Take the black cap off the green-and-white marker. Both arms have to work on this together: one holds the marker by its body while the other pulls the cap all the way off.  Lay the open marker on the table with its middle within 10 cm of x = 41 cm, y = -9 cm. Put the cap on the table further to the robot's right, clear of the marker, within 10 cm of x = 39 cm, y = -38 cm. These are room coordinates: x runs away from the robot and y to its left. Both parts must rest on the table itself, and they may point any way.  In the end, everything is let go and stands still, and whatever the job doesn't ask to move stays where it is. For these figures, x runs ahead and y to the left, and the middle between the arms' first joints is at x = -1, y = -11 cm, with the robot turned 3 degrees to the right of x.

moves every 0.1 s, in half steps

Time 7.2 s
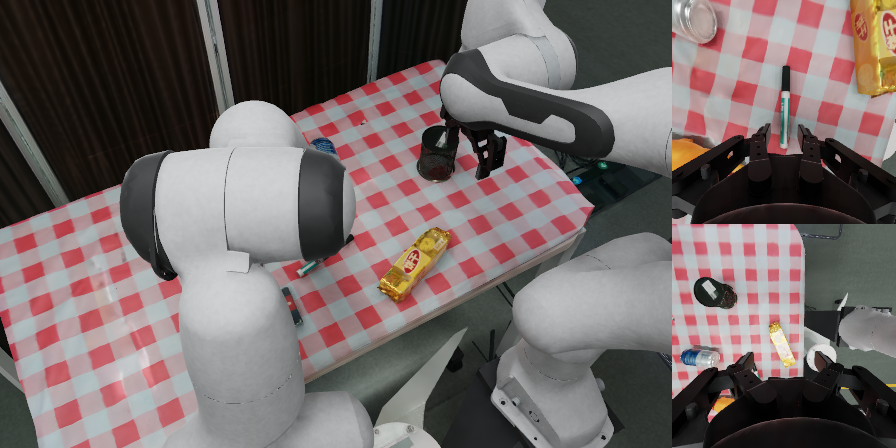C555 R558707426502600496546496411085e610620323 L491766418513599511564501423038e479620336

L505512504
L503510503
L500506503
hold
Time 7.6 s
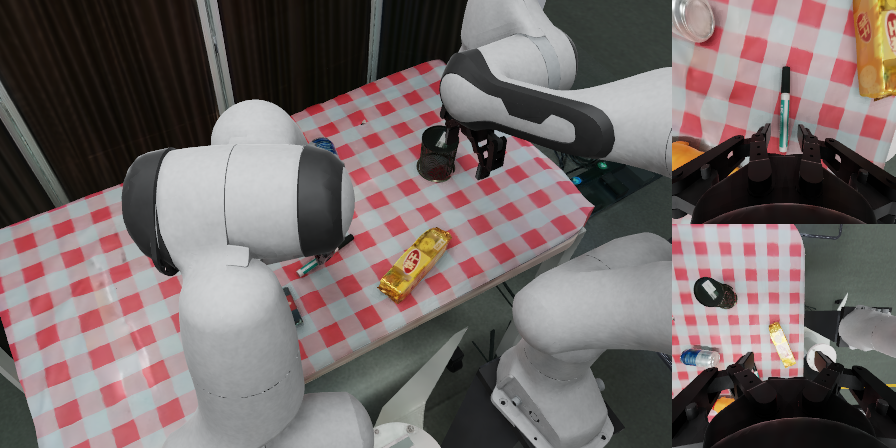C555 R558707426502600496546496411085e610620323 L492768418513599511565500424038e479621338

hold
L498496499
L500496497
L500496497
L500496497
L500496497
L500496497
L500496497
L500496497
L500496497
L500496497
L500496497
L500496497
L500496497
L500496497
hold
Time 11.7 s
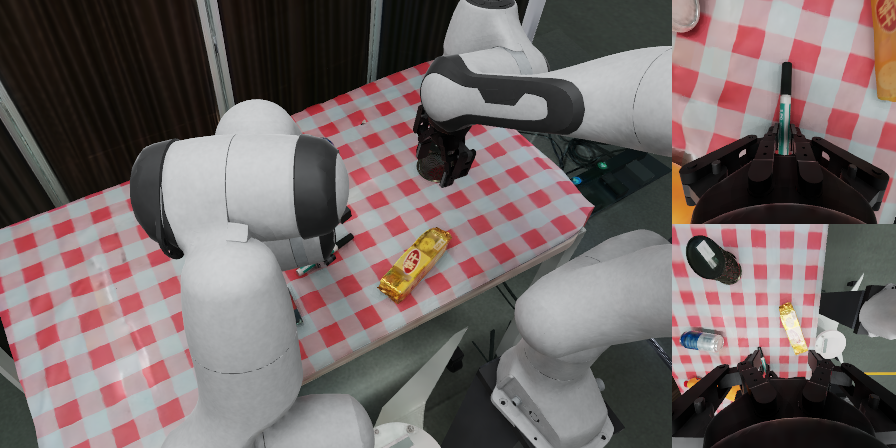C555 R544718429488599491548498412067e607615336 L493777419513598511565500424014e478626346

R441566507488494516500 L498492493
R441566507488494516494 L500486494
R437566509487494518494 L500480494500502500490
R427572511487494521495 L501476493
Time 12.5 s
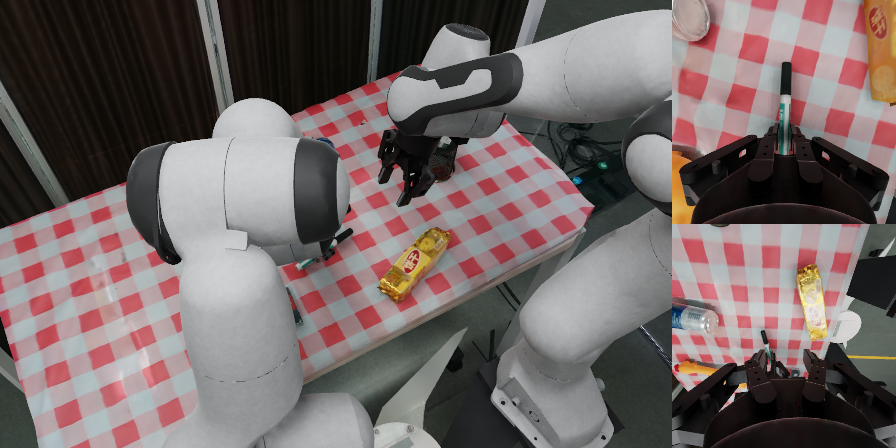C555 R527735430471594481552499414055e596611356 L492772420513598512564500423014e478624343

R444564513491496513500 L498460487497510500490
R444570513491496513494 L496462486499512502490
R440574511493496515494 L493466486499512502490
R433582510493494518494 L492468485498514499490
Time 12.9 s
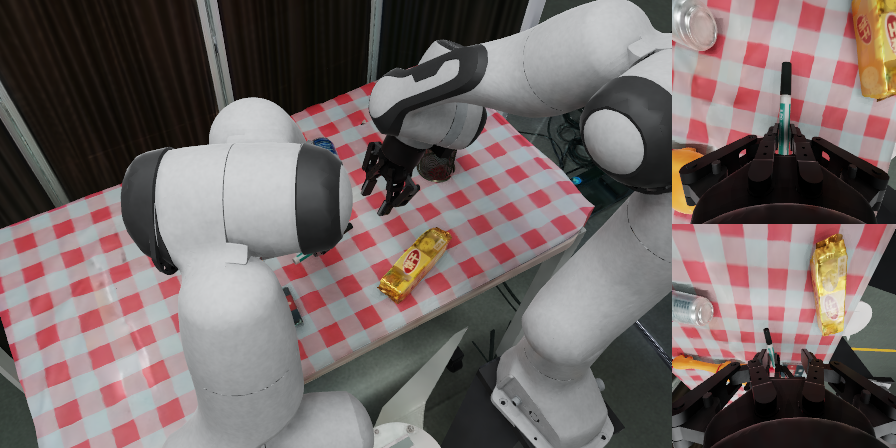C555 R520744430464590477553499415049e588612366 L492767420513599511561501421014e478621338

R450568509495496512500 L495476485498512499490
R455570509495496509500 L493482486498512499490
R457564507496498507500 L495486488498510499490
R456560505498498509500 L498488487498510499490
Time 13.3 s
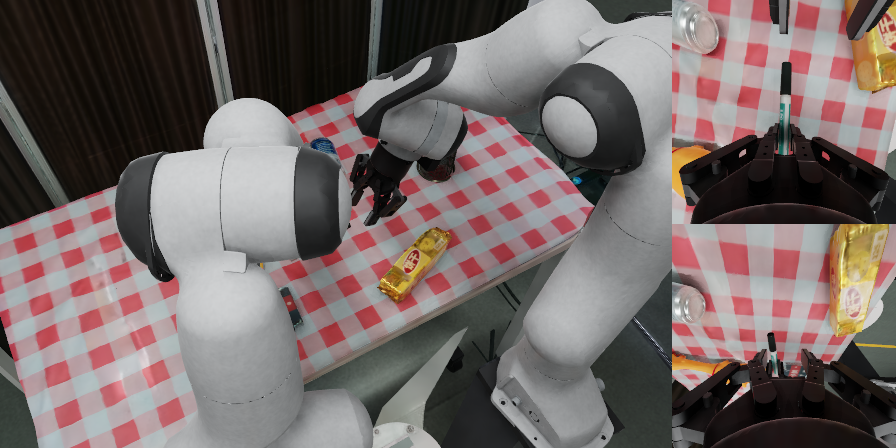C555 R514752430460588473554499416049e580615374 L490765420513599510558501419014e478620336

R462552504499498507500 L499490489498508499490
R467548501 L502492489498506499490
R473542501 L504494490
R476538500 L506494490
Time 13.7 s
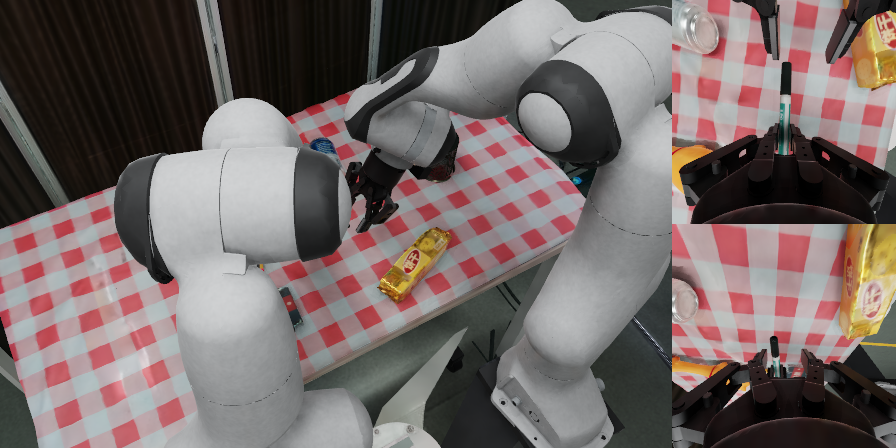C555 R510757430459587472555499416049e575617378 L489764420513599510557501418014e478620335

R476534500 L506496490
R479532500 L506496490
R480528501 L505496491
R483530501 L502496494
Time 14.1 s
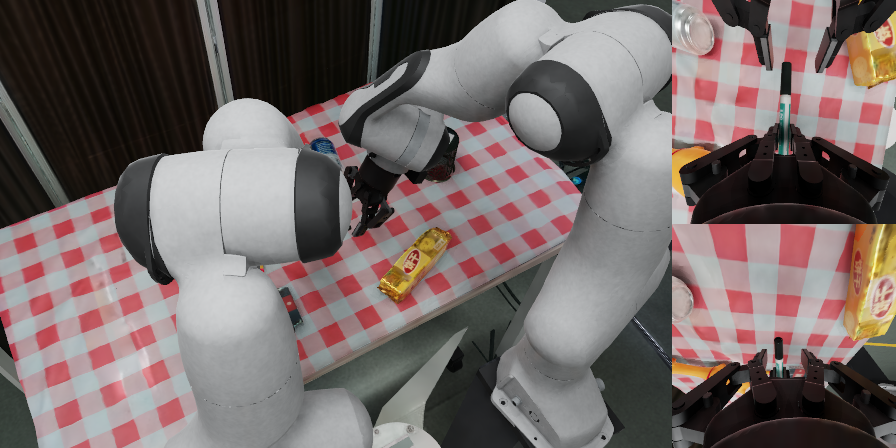C555 R509760429458587472555499416049e573618379 L490764419513599509555500417014e478620335

R483530501 L501496496
R484528500
R486524501
R489520501
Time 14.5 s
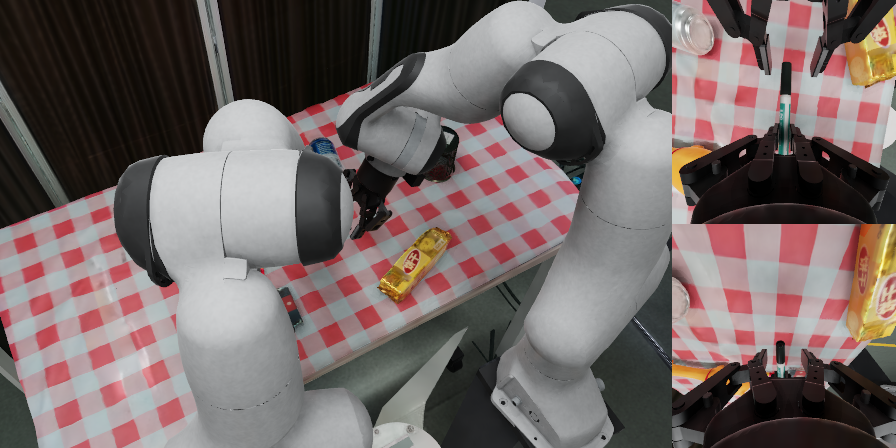C555 R508761429459587472555499416049e571619380 L490763418514599509555500417014e478619334

R490518502
R490516502
R490516502
R492514503
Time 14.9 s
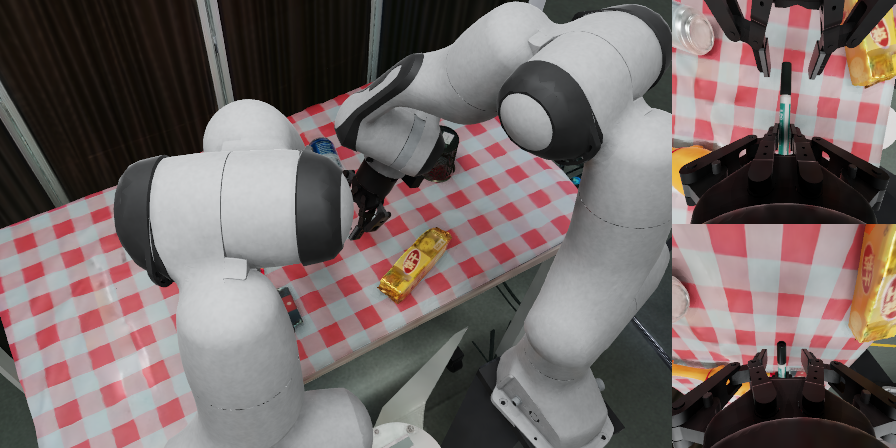C555 R507762429458586473555500416049e571619381 L490763418514599509555500417014e479619334

R493512502
R496506502
hold
hold
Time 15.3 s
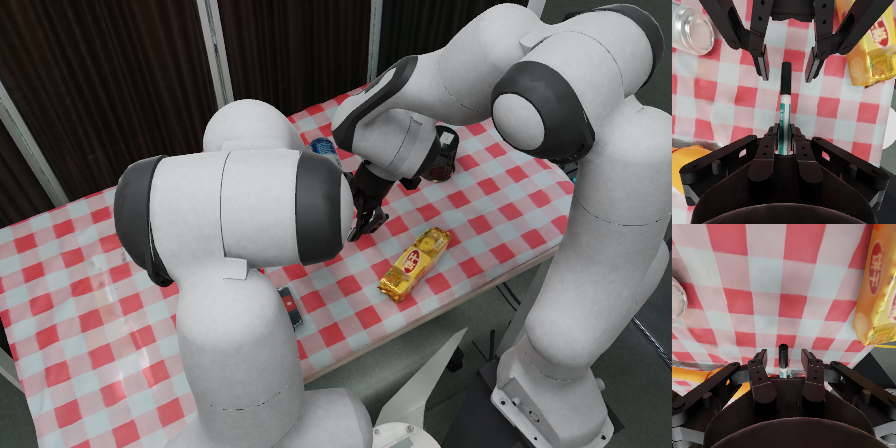C555 R506764429458587473555500416049e569620382 L490763418514599509555500417014e479619334

R502496501
R503496500
R503496500
R501496498
R503496500
R503496500
R501496498
R503496500
R503496500
R501496498
R501496498
R501496498
R501496498
R501496498
R503496497
R504498498
R504500498
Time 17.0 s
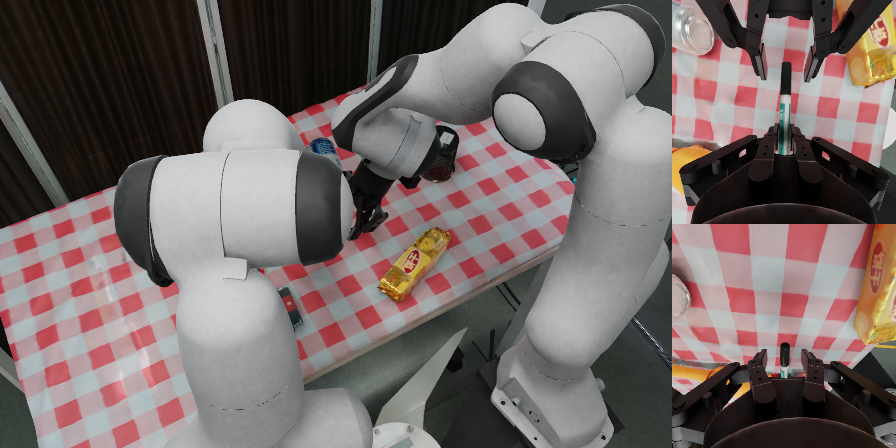C555 R506763430458587473555501416049e569620382 L490763418514599509555500417014e479619334

R505500497
R505500497
R504500498498500499460
R504500498498500499460
R503500500498500499460
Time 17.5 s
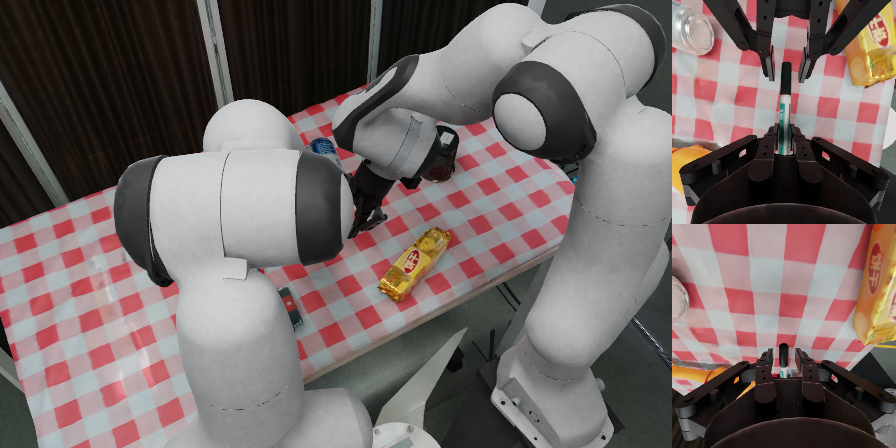C555 R506763430458587473555500416025e569620382 L490763418514599509555500417014e479619334

R501500498498500499467
R501500498498498499482
R501500498498498499487
R506500502498498499487
R512500505498498499487
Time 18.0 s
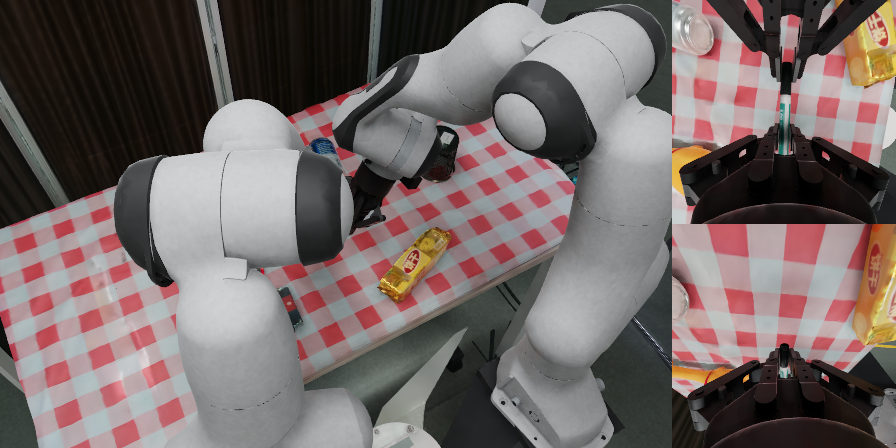C555 R507763430458587473555500416013e570620382 L490763418514599509555500417014e479619334

R521500513
R531500519
R545500531 L497502503
R557500538 L494502500
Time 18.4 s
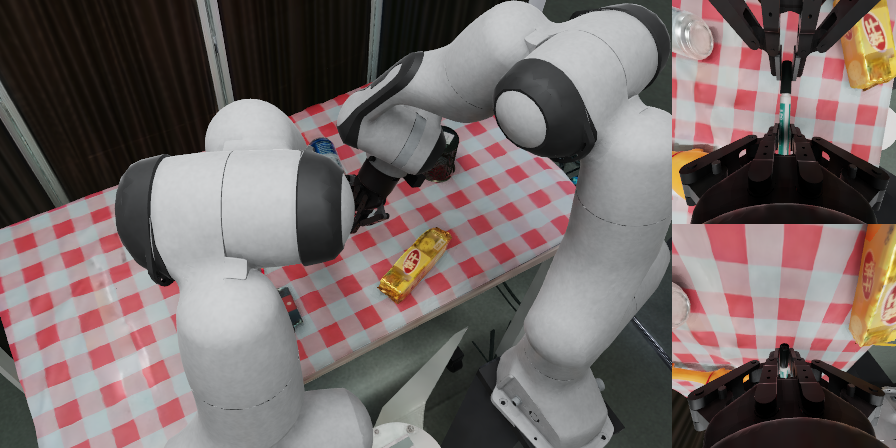C555 R509763431458586472554499416013e571620382 L491763419514598510555500416014e479619334

R572502549 L490504499
R579502552 L489504498
R582502549502500501490 L491506498
R583500545502504501490 L494506498500502500490
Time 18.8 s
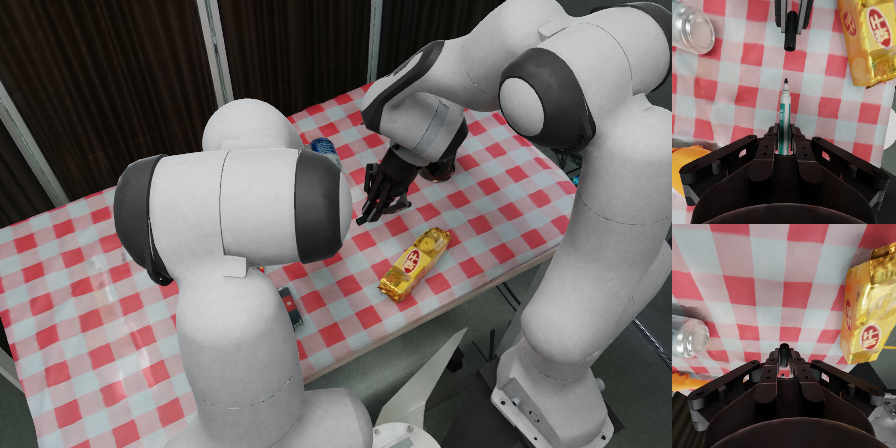C555 R521763439457586473553500415013e574619384 L490764418514599509556500417014e478620335

R559500530 L498504499
R564502521500502500490 L497508500
R569502518500502500490 L497512500
R576504519501504498490 L499516502503504500490
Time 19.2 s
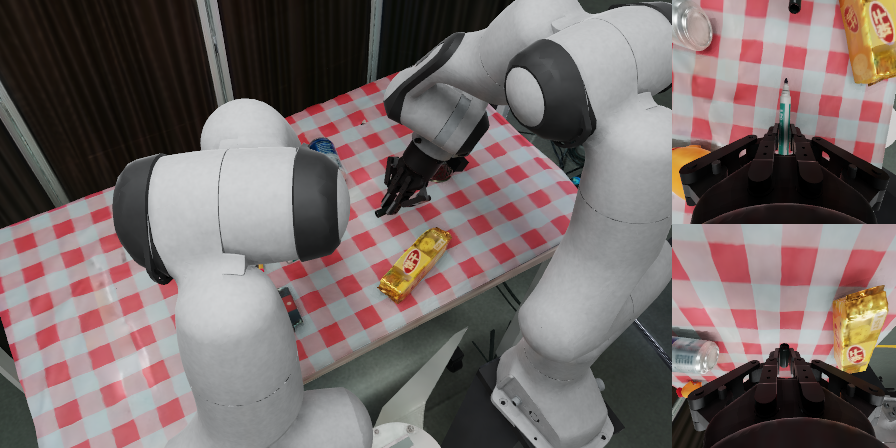C555 R531764444456586475549500413013e577619386 L489765418514599509556499417014e478620336

R586506519501506498490 L499522502
R592506519500508500490 L499526502502506501490
R589506516500506500490 L500528500
R590512515500508500490 L502528501
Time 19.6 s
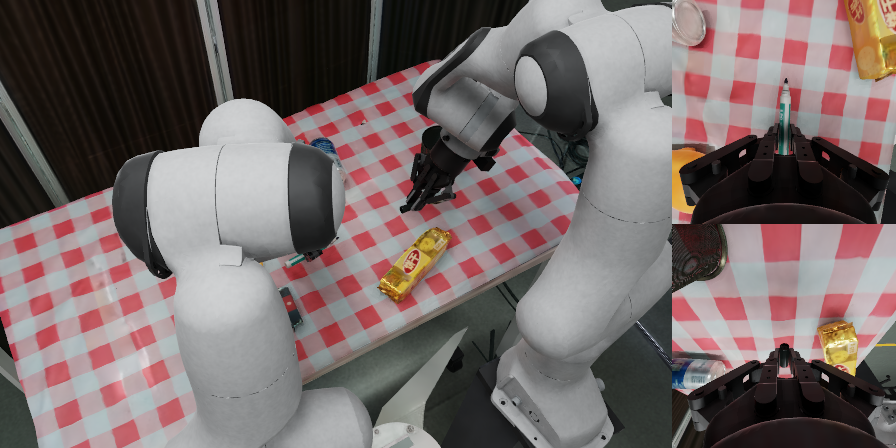C555 R545765447454586478543500410013e580619387 L488769418515599509555499416014e477622338

R589516513500508500490 L502528504502506501490
R570516511501506498490 L503522505502506501490
R566526509501506498490 L502522507502506501490
R563536510500508497490 L502522510502506501490
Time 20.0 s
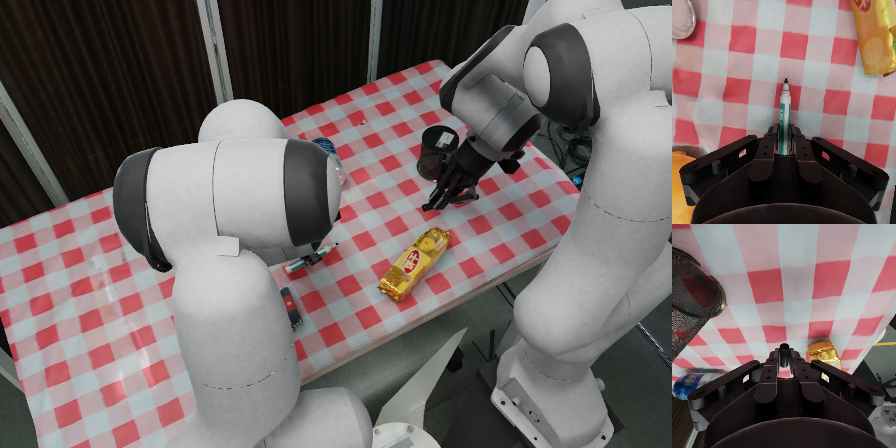C555 R556766448453586481537500407013e583619388 L488773417515599508554499416014e476623341

R552546510498506499490 L502520510502506501490
R543556511498506499490 L502518510502506501490
R525556511 L502514510502506501490
R514554512 L502510510503506503490
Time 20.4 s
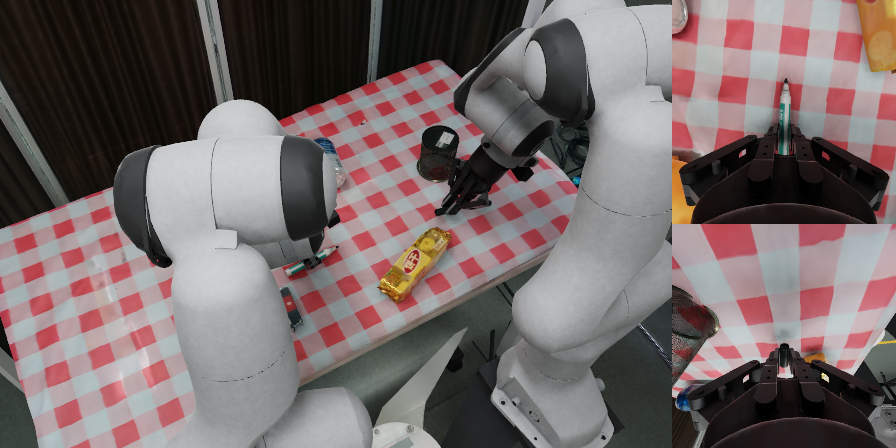C555 R563771448452586482534499406013e584620391 L488776417515598508553499415014e475625344

R504542517 L502506510503506503490
R500534521 L503504508
R497526524 L503500508
R497524524 L503500508
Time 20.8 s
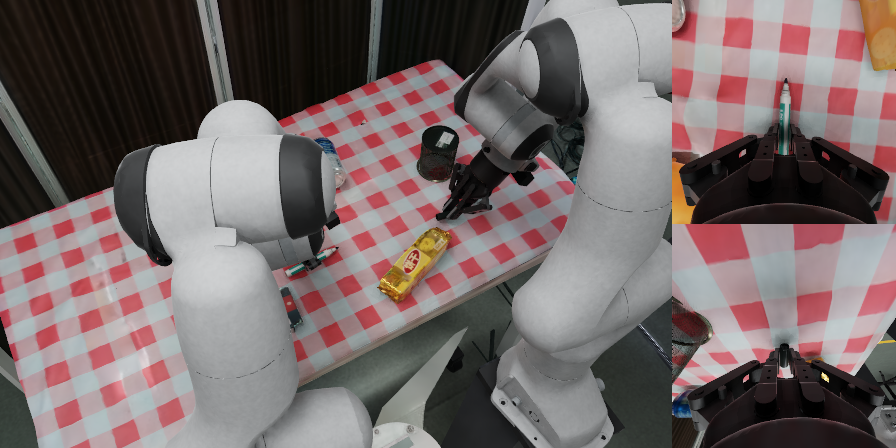C555 R563773447452586481534498406013e583621393 L488776417515598508553499415014e474626345

R497522524 L503498508
R497524521 L503500508
R497524521504500498521 L503500508502504501520
R497522521504500498521 L503500505502502501520
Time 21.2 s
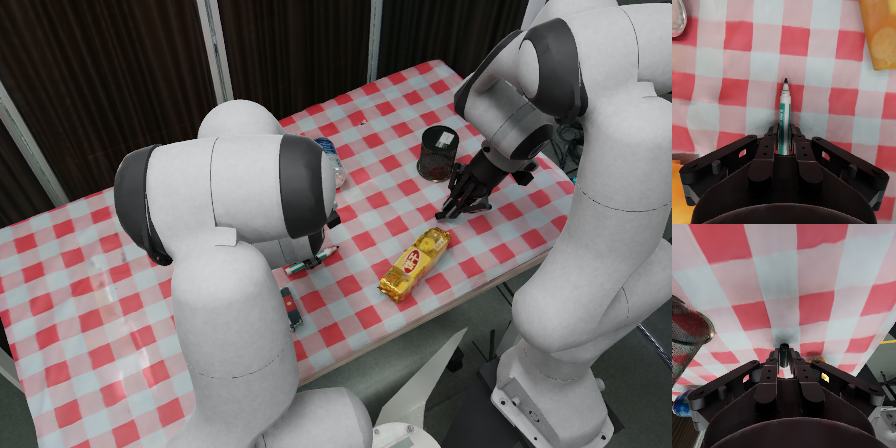C555 R563773448452586482534499406018e583622394 L488776418515598509551500414019e474626345

R500510518503498497521 L502488501500500500520
R501496514501498498512 L500478500500500500511
R506462511 L497450497
R513432509 L497422495
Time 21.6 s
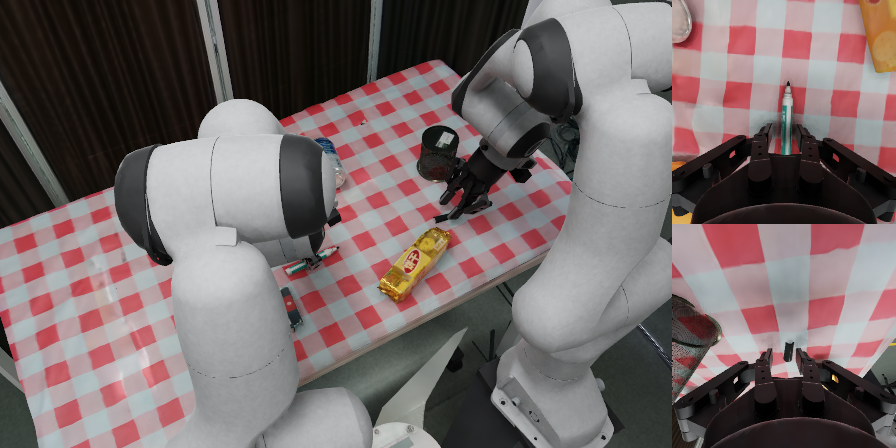C555 R563773451453587483535500406034e582622394 L488775419515598510551501414034e475625344

R524402505500500500526 L495392488497498500526
R529376504497502500526 L492370482497498500526
R528374498499504502540 L491370477498496499540
R525382493499504502537 L492382472498496499537
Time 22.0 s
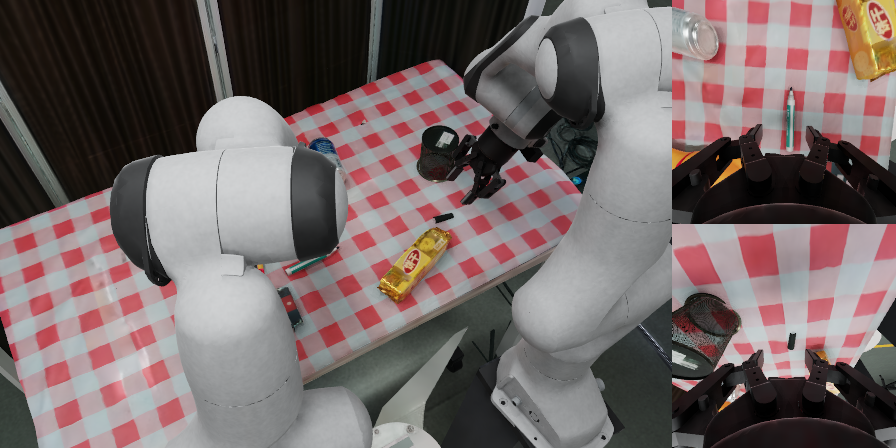C555 R567761455453587484535501406064e587618387 L487760421514599509550501413067e478619334

R517418483497504500526 L495420469498496499525
R511450472494502500515 L499454467498496499512
R508476467493502499500 L503480466
R506488466493500496500 L505494467497496497500
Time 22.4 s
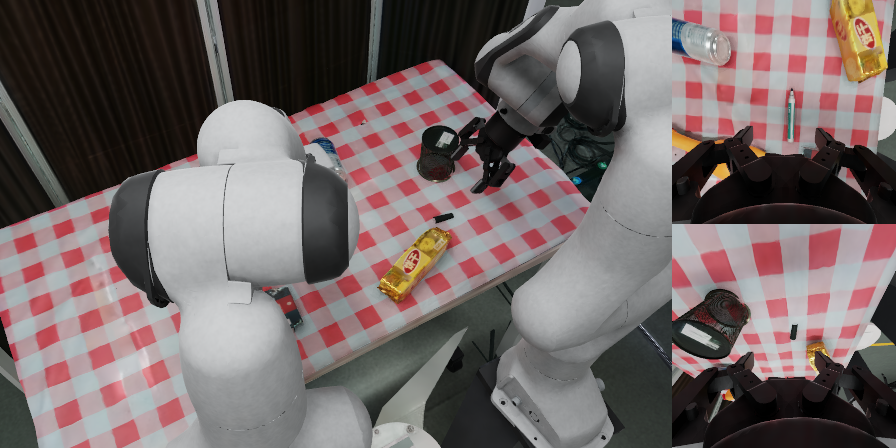C555 R568754456452586485535503406085e591616381 L486753421513599510550502413085e480616327

R506490468493500496500 L506494468497496497500
R506488471494502498500 L505492473498496496500
R504486477 L504490477
R502486483 L499488483
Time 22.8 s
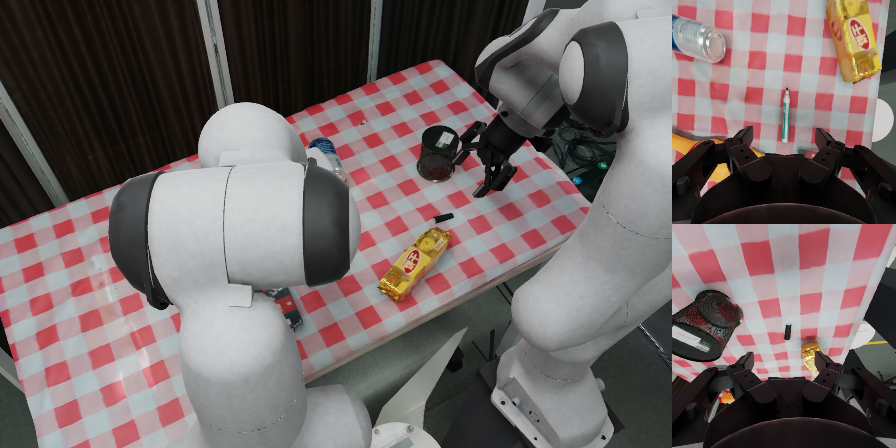C555 R569754453453587483534500406085e591615380 L487754418515598509552500414085e480616326

R501488490 L496488489
R500492494 L498492496
hold
hold
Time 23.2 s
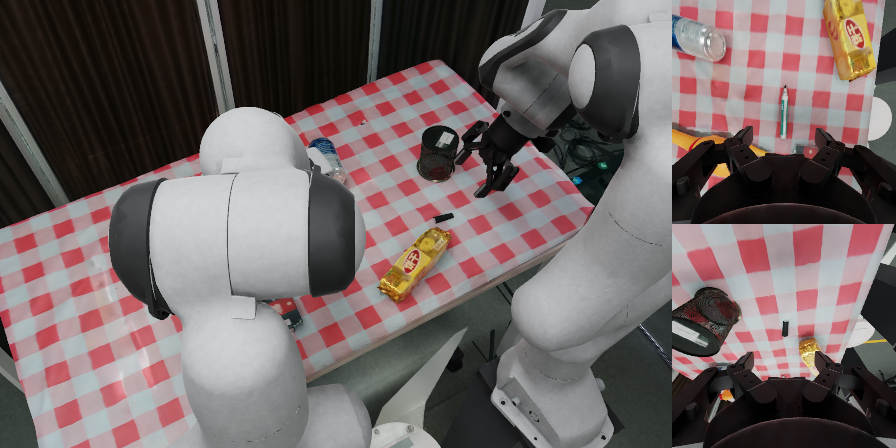C555 R569752452452586483534500406085e593614377 L486752417514599509552500414085e481615323

R500506503 L503504503
R500506503 L503506503
R500506503 L502506504
R500506503 L502506504
R500506503 L502504504
R502506504 L502504504
R500506503 L502504504
R502506504 L502504504
R500506506 L502504504
R500504506 L502504504
R500502506 L502504504
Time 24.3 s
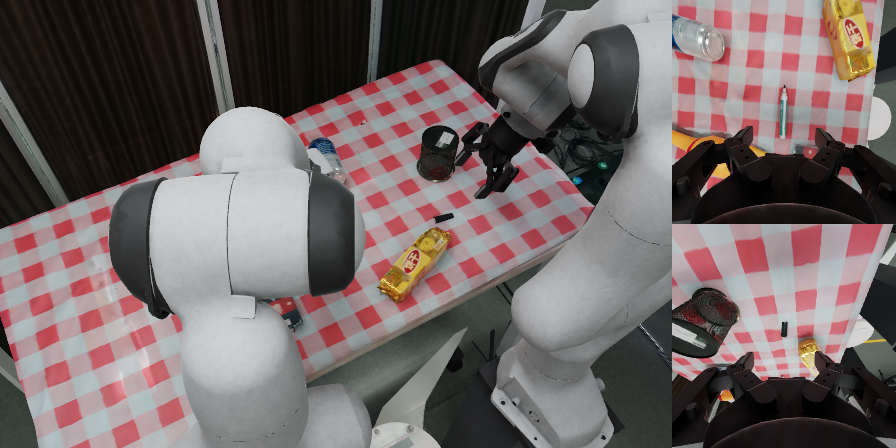C555 R569753451452586483534500406085e593614378 L487752417515599509551500414085e481615324

R499500507 L500502506
R499500507 L500500506
R499500507 L500498506
R499500504 L500498506
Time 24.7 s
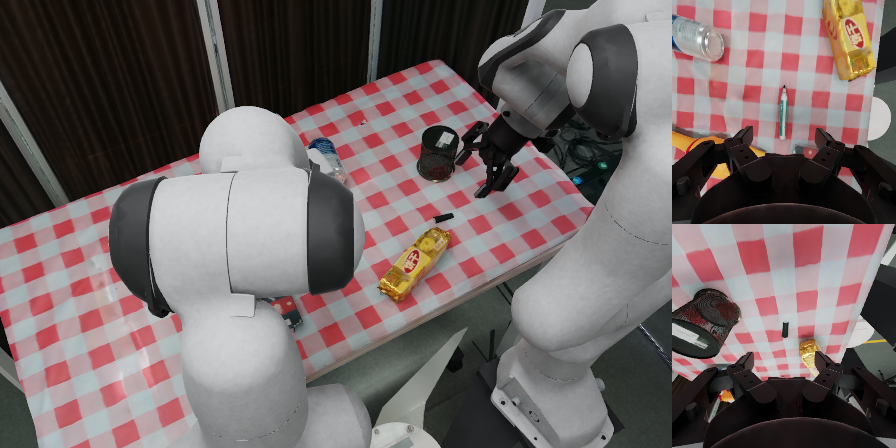C555 R569753452453586483534500406085e592615378 L487753417515598509551500414085e481615324

L499500504
hold
hold
hold
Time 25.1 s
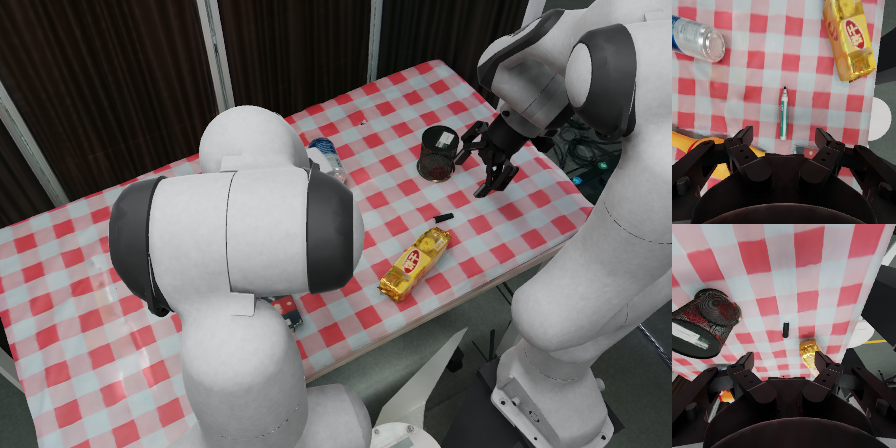C555 R569753452453586483534500406085e592615378 L487753417515598509551500414085e481615324

hold
hold
hold
hold
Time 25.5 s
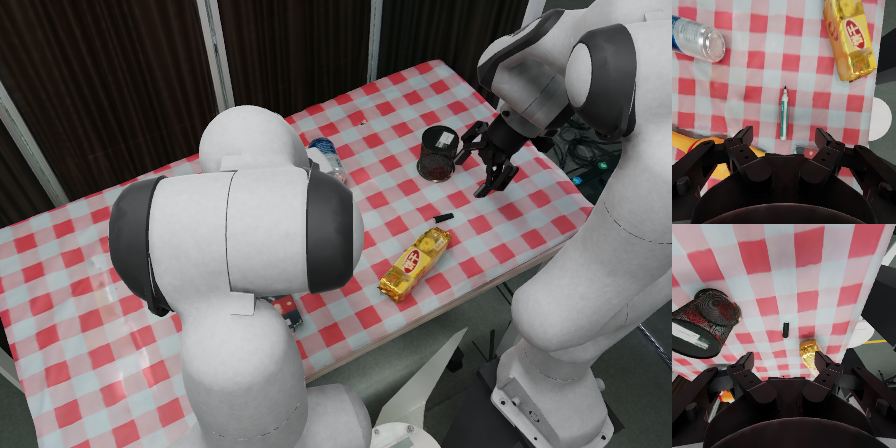C555 R569753452453586483534500406085e592615378 L487753417515598509551500414085e481615324

hold
hold
hold
hold
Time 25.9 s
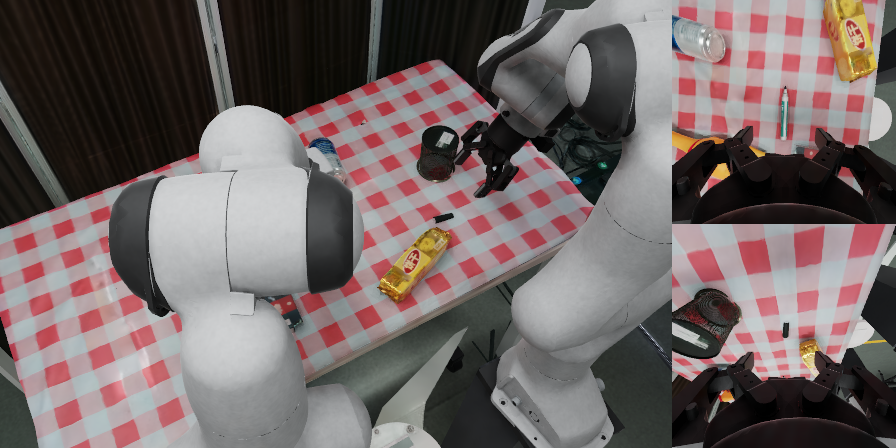C555 R569753452453586483534500406085e592615378 L487753417515598509551500414085e481615324

done
